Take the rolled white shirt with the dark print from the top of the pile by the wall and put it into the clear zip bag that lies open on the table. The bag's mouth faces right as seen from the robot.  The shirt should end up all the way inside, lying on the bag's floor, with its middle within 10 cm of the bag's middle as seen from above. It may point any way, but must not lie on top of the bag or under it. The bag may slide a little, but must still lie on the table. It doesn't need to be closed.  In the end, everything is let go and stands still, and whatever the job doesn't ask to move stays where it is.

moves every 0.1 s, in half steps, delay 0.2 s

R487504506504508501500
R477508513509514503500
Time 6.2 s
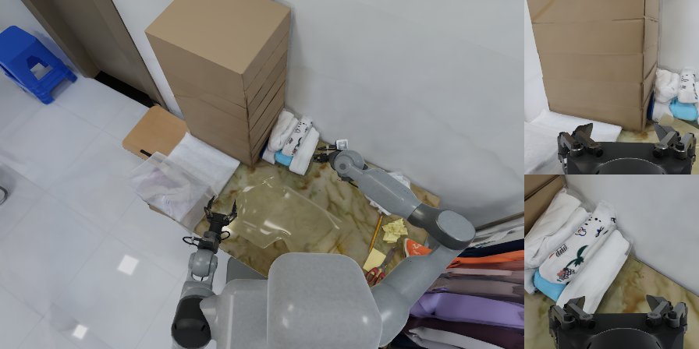C567 R564794399490584553599503515089e630714293 L459791348517527595598503482089e433771190

R450518515514518504500
R445520518516526504500e460522541
R432524516516526506494e448528549
R430526519518524505494
R433530520518526505493
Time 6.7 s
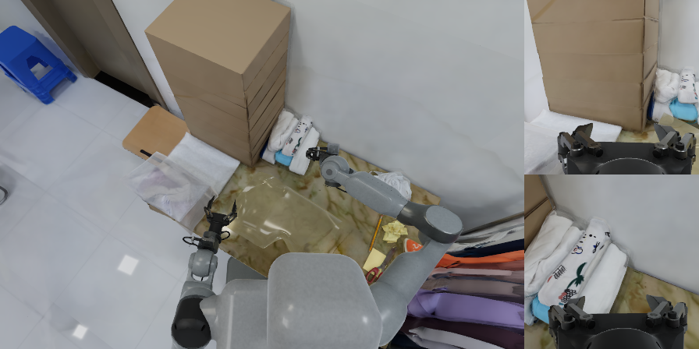C567 R557796406500575566600506493088e624719299 L459791348517527595598503482089e433771190

R432530518516526506500
R428528519516526506495
R433526520516524504500
R449520511509514503500
R459518508507512502500
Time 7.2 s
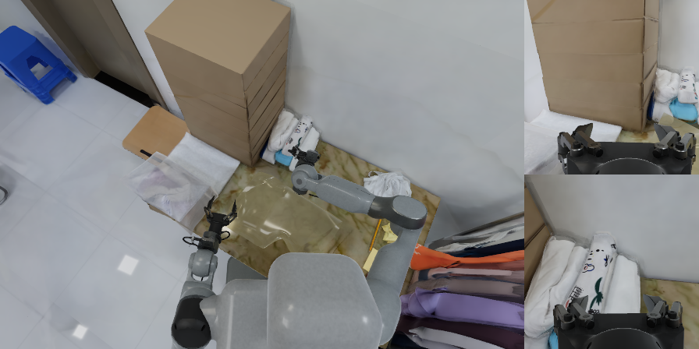C567 R544800412516563576594513470080e608728309 L459791348517527595598503482089e433771190

R470514513509516502500
R464516511509512502500
R469514507507508502500
R480512504504506501500
R484508503502506501500
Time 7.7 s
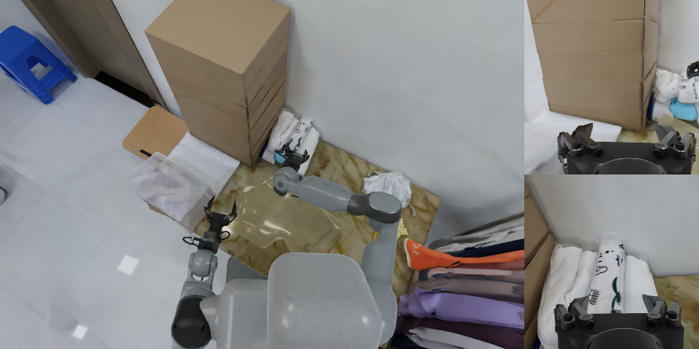C567 R537803415523557579590518461079e595734313 L459791348517527595598503482089e433771190

R484508503502506501500
R485508505504506501500
R483508505504508501500e468500512
R484508503504506501500e468498512
R486502502
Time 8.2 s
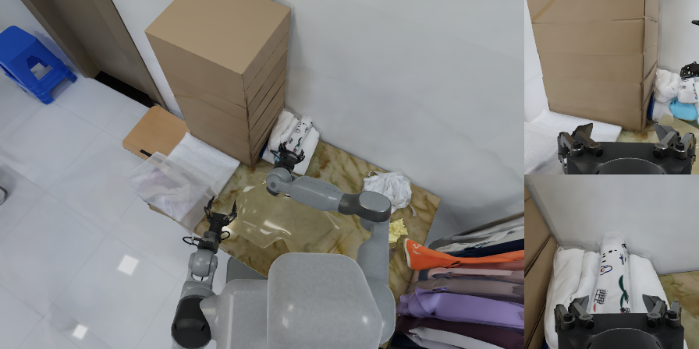C567 R534805417527555579587521456079e589736315 L459791348517527595598503482089e433771190

R494500502
hold
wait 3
R499514511500502500500
R500530521
R502544522
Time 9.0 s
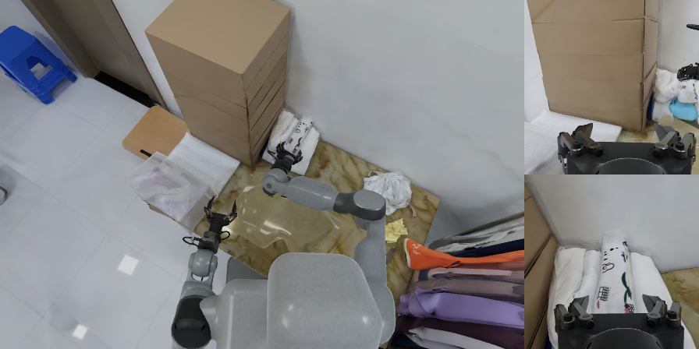C567 R533805418528553580587521455079e585737316 L459791348517527595598503482089e433771190

R502550522
R504544520
R502538514
R501528510
R502522506
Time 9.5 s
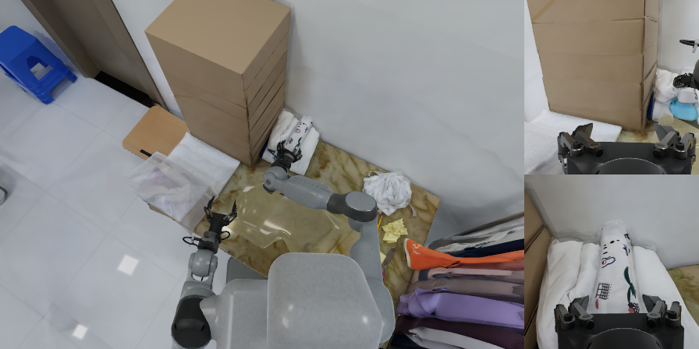C567 R533815424529553580587521455079e580740315 L459791348517527595598503482089e433771190

R501512502498502501460
R498508499498502501460
R497504497498500501460
R499504496498500501460
R499504496498500501460
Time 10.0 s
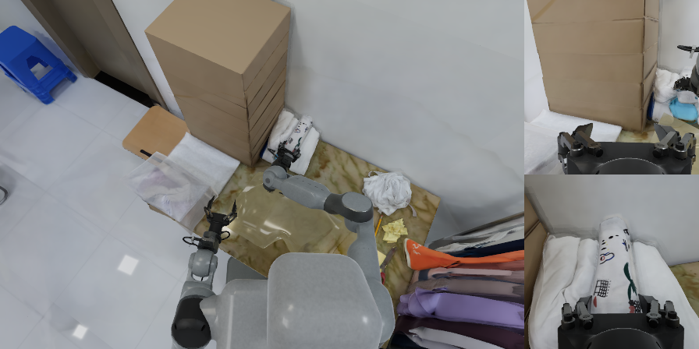C567 R534817425529553579586521454066e578742315 L459791348517527595598503482089e433771190

R501504498498500501460
R505482490499500498490
R511462482501498496490
R519432473501494489490
R530416466499492484490
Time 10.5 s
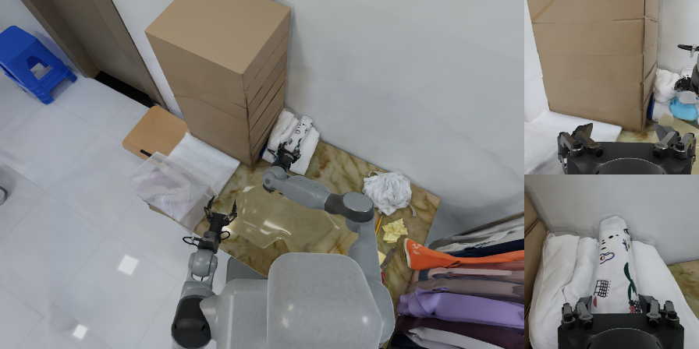C567 R534815422529554579587519454066e581739315 L459791348517527595598503482089e433771190

R536408452496486478490
R541406442492482473490
R546412438490482472490
R545418441490482472490
R536436452493484475490
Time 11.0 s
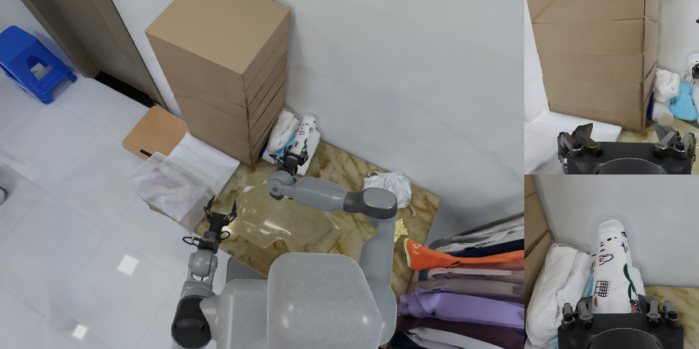C567 R541796408531554578594498465064e595727316 L459791348517527595598503482089e433771190

R529450464494488481490
R516474483497494490490e515456500
R508486498e505470503
R502490506
R497492505
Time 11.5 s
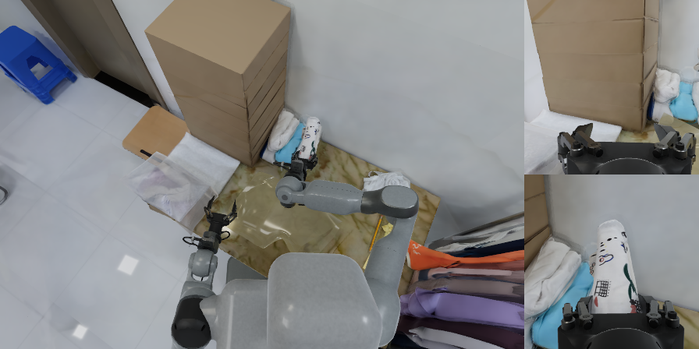C567 R547787400532554578595483473064e603717314 L459791348517527595598503482089e433771190

R497494503
R497494503
R499496502
hold
hold
